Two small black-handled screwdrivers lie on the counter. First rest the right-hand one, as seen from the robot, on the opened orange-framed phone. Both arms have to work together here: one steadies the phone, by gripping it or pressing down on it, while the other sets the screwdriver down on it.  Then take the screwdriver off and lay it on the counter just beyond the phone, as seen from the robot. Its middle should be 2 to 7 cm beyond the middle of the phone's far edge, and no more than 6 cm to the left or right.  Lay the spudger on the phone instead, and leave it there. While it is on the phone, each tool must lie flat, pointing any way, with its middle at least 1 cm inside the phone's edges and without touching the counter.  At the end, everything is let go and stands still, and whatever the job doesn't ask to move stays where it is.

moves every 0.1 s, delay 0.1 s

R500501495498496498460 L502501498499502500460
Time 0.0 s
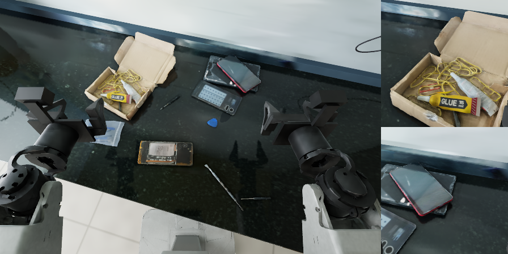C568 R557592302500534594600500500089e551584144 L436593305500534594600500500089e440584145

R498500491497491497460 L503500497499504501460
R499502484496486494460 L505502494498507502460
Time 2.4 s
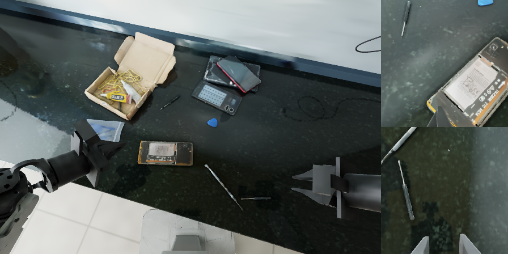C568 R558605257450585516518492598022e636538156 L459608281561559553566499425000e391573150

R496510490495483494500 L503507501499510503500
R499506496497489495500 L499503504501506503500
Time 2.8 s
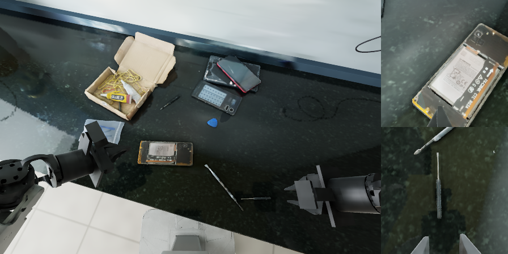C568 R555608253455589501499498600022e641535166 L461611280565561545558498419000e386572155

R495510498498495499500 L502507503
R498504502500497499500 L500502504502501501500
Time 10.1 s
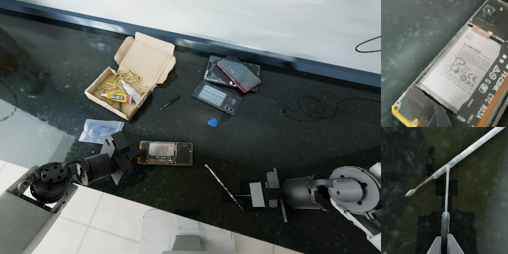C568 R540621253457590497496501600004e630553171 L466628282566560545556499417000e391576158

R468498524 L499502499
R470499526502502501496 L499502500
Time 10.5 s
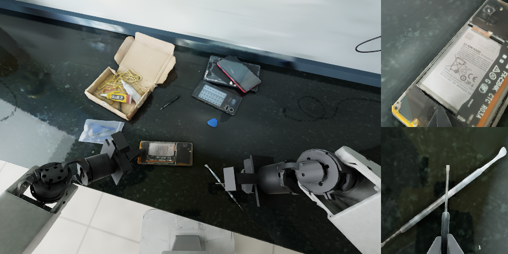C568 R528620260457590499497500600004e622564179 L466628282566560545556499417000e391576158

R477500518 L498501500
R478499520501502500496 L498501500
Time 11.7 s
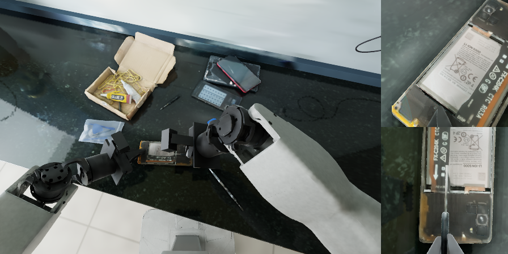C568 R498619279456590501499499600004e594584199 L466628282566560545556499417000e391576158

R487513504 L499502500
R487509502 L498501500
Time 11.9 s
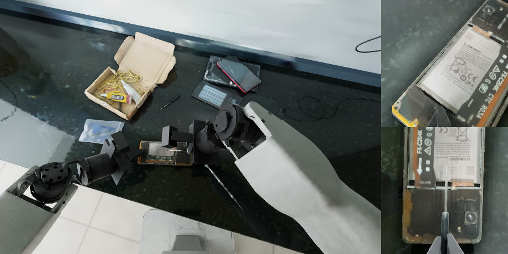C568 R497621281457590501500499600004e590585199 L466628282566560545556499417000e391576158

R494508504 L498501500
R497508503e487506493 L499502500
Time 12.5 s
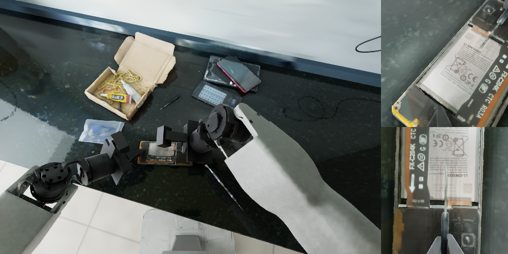C568 R494624282457590501500499600004e584588197 L466628282566560545556499417000e391576158

R501507500e493503493
R500505500e493503494 L499502500
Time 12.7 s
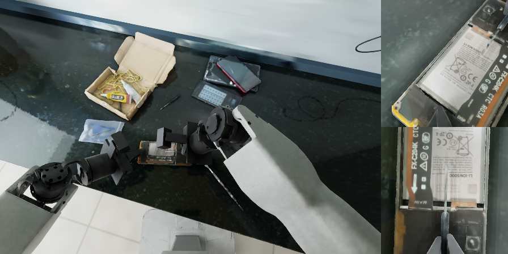C568 R494626282457590501500499600004e583588196 L466628282566560545556499417000e391576158

R499504499 L499502500
R500504499 L498501500
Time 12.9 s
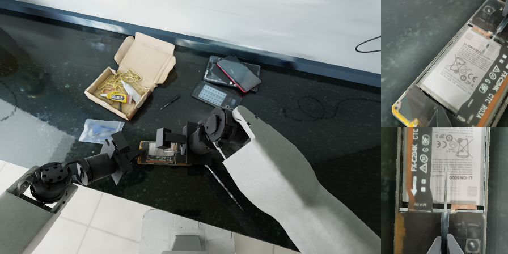C568 R494626282456590501500499600004e582589195 L466628282566560545556499417000e391576158

R501504499 L498501500
R501503500 L499502500
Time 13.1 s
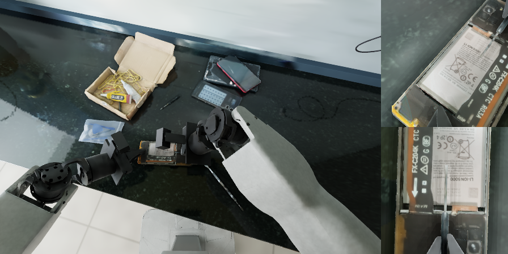C568 R493626282456590501500499600004e582589195 L466628282566560545556499417000e391576158

L499502500
L498501500
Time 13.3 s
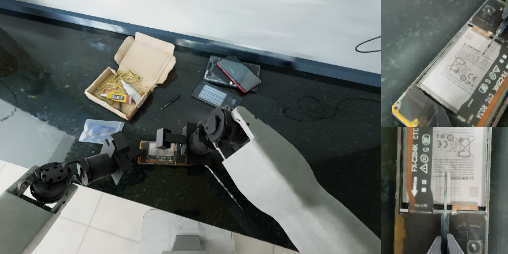C568 R494626282456590500500500600004e582589195 L466628282566560545556499417000e391576158

L498501500
L499502500
hold
L498502500
L498502500
R500500501500501500519 L499502500
R500500500500501500519 L499502500
R502495500500500500515 L498502500
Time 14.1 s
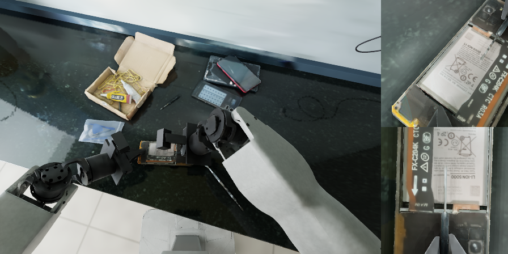C568 R494627282457590500500500600013e582589195 L466628282566560545556499417000e391576158

R504491500 L498501500
R506484501e499500497 L498502500
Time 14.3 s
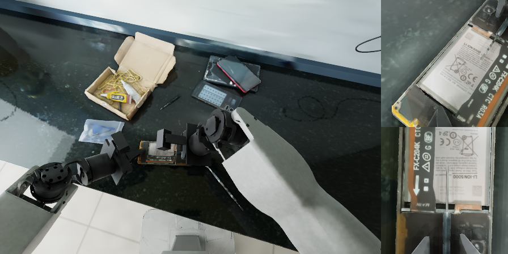C568 R494627281457590500500500600021e582589195 L466628282566560545556499417000e391576158

R507479501e500500497 L499502500
R503484502 L499502500
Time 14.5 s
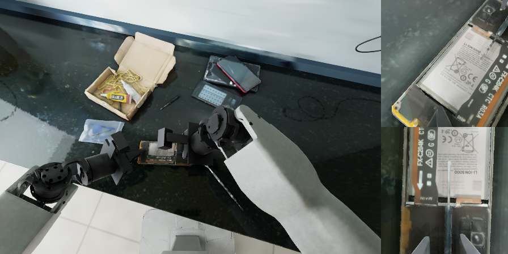C568 R496624282457590500500500600021e582589195 L466628282566560545556499417000e391576158

R499493498 L498502500
R498497498 L498502500
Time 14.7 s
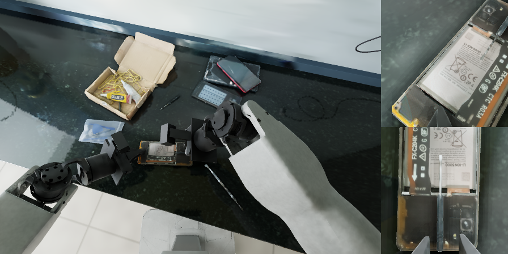C568 R497622282457590501500499600021e582589195 L466628282566560545556499417000e391576158

R499497499 L499502500
R499497499 L499502500
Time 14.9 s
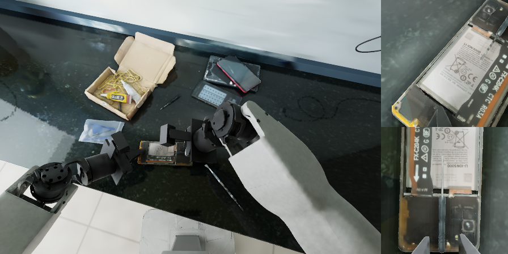C568 R496622282457590501500500600021e582589195 L466628282566560545556499417000e391576158

R499497500 L498501500
R499497500 L498501500
R499498500 L499502500
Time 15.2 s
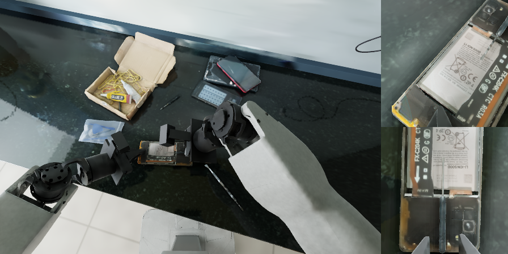C568 R496621282457590501500499600021e582589194 L466628282566560545556499417000e391576158

L499502500
L498502500
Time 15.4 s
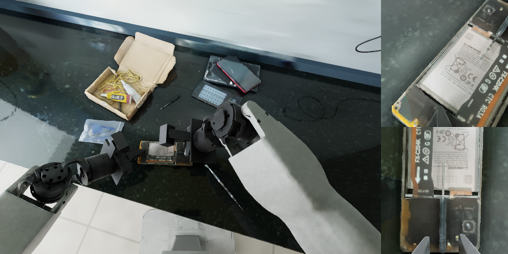C568 R496621282456590501500499600021e582589194 L466628282566560545556499417000e391576158

L498501500
L499502500
hold
R498505500 L498502500
R496509500 L498501500
R497509500 L499502500
R498511499 L499502500
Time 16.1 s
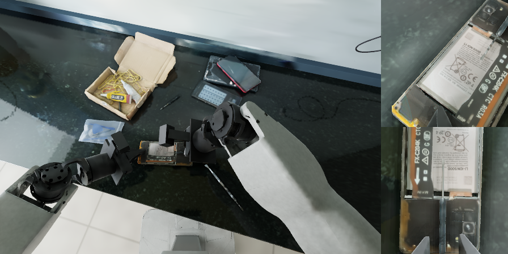C568 R496622282456590501500499600021e582589194 L466628282566560545556499417000e391576158

R498511499 L498501500
R497511500e490503494 L498501500
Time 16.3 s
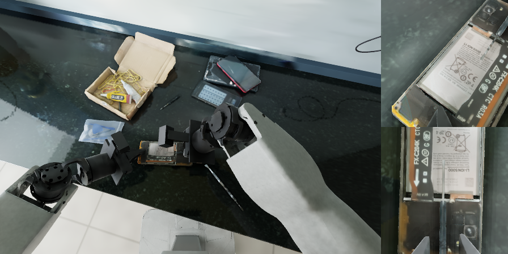C568 R495623282456590501500499600021e581589194 L466628282566560545556499417000e391576158

R497511500e489504494
R496509498 L499502500
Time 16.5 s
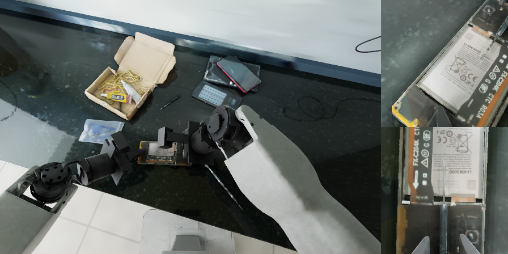C568 R494624282457590501500499600021e580589193 L466628282566560545556499417000e391576158

R499508499 L499502500
R500509501 L499502500
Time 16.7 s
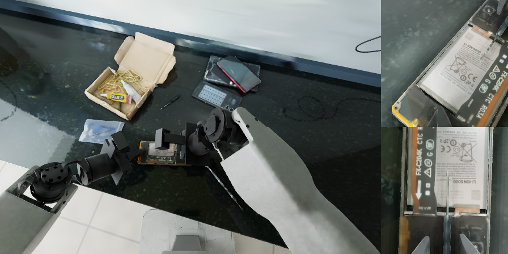C568 R493625281456590500500499600021e578590192 L466628282566560545556499417000e391576158

R501508501 L498501500
R501505500 L498501500
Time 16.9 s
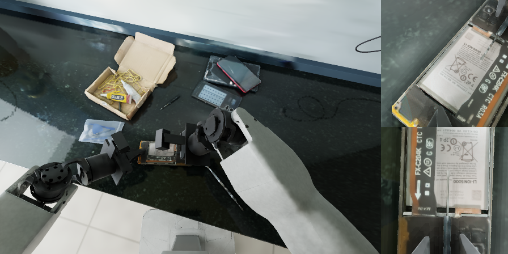C568 R493626281456590500500500600021e578590192 L466628282566560545556499417000e391576158

R501504500 L499502500
R502504500 L499502500
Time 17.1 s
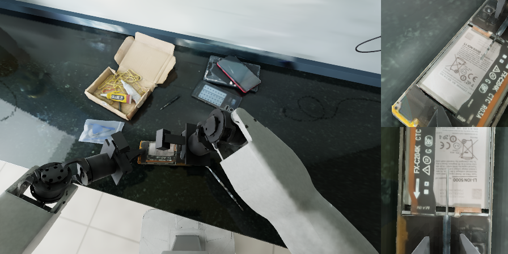C568 R493627281456590500500500600021e578590192 L466628282566560545556499417000e391576158

R502503501
R502503500 L498502500
R501503500 L498502500
R501502501
hold
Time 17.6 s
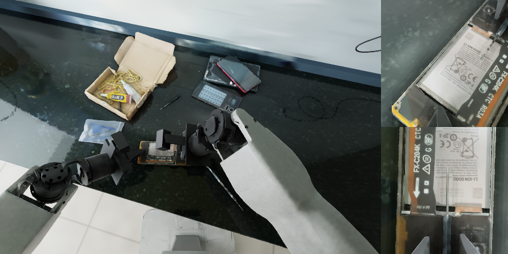C568 R493627281456590500500500600021e578590192 L466628282566560545556499417000e391576158

hold
L499502500
L499502500
L498502500
R500501500500500500479 L498501500
R500501500500500500479 L499502500
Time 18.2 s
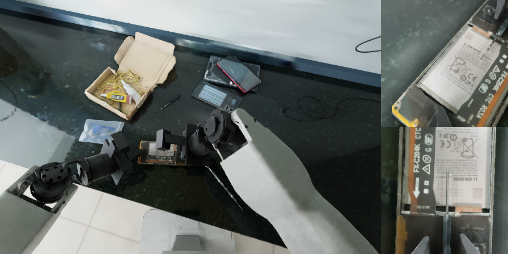C568 R493627281456590500500500600015e578590192 L466628282566560545556499417000e391576158

R501501501501501499491 L499502500
hold
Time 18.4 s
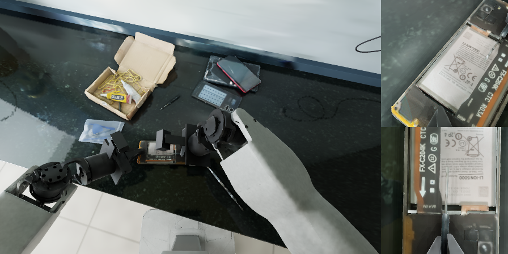C568 R493627281456590499499500600004e578590192 L465628282566560545556499417000e390576158

R501501502
hold
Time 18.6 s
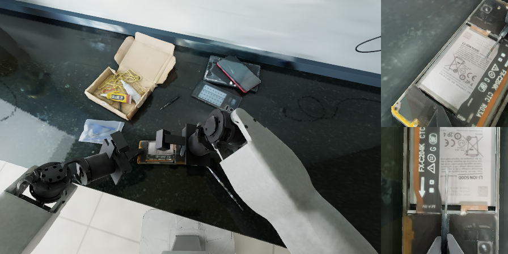C568 R493627281456590500499500600004e578590192 L465628282566560545556499417000e390576158

R500496501 L501499501
R500491501 L503496502
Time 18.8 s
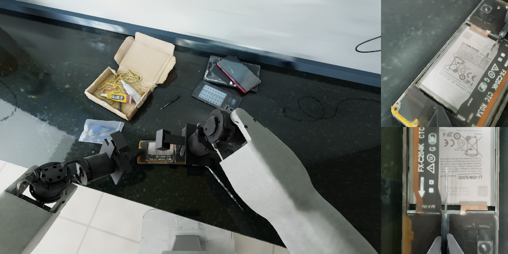C568 R493627281456590500500500600004e577590192 L465628282566560545556500417000e391576158

R497481506 L493484495
R491471509 L483472488
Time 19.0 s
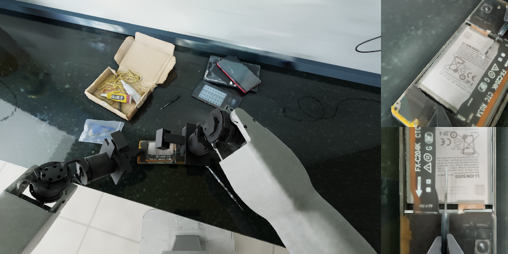C568 R493627282457590501501500600004e577590193 L465628282565561544557499418000e390576158

R491475507 L488476489
R493483504 L502482496502502498500
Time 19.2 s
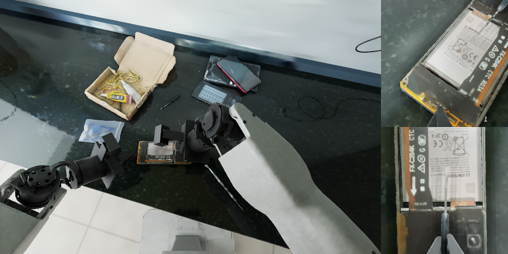C568 R493623284458591501502500600004e577590195 L459626279563564544558499419000e388573155

R496492498 L510486502502502497500
R496495494 L510485505503502497500
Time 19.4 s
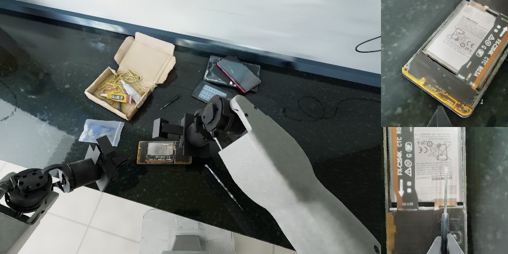C568 R493621286458591502502498600004e577590197 L458626277562565543558499418000e386572154

R497495497 L509485506503501497500
R498496499 L508484506503501497500
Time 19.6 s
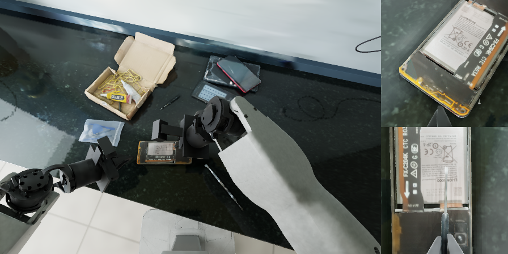C568 R492621285458591502501499600004e577590197 L458626277563565543557499418000e386572154

R499497500 L506488504503501497500
L504494502
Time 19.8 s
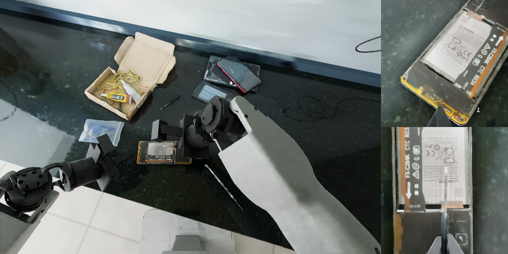C568 R492621285457590501501499600004e577590197 L459624278564563544557499418000e386572154

L502498501
hold
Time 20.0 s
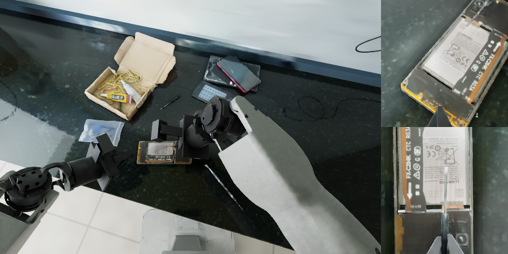C568 R492620284457590501501499600004e577590197 L460623278565562544557500418000e386572155

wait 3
R496500508500501501497 L493489495
R492500516500503501497 L486478489
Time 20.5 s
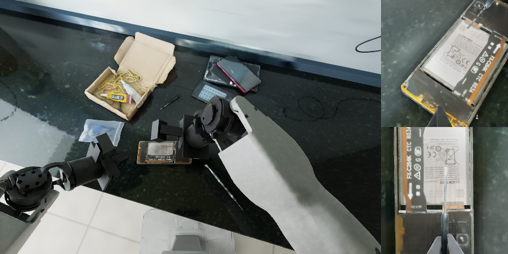C568 R492620284457590501501499600004e577590197 L460623278565562544557500418000e386572155

R488502528500506500497 L481473485
R486503533500507500497 L482479481
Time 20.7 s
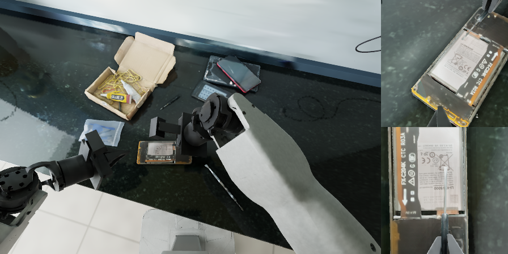C568 R490620287456590501503500600004e575590199 L457616278566560546557500418000e384570152

R488503532500506500497 L484483483
R493502518500503499497 L491491489
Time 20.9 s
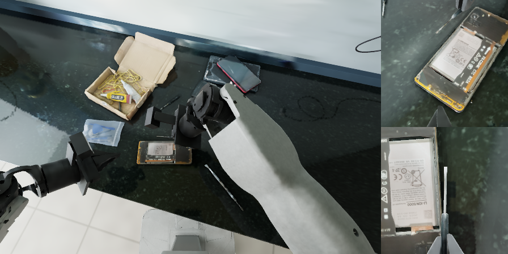C568 R487621293456590503507500600004e571591203 L454611275565560545557500418000e381566149

R497508513500503499497e482503500 L494495492
R497513511500503500497e479504495 L495494493
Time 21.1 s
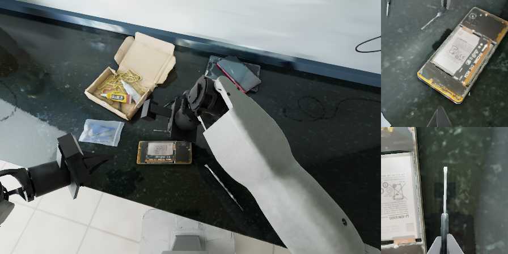C568 R486620297456590504509499600004e567591205 L452609273565561545557500418000e380564148

R496517508499504500497 L494493493
R494514504 L494495494
